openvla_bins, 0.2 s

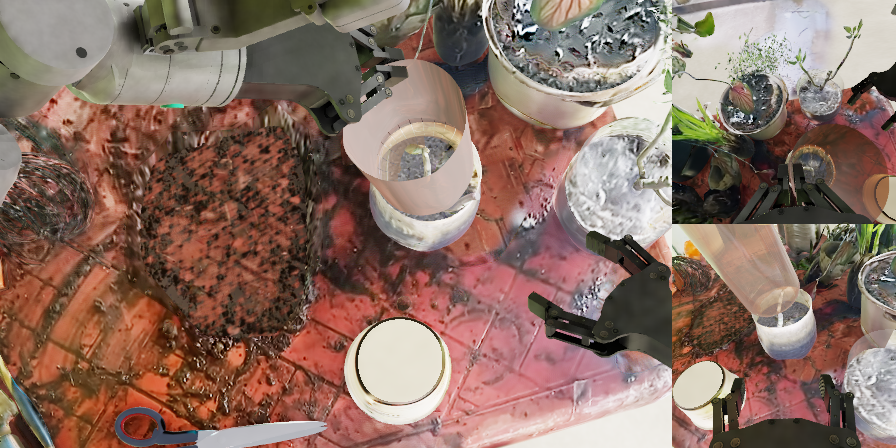R 194 42 734, -69 -45 57, 70 -62 35, 72. L 39 -108 610, 77 -7 64, 21 96 -16, 5. Camera 856, -3 -30 -95

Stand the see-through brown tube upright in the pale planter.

128 128 128 128 128 128 255 131 125 130 124 125 129 0
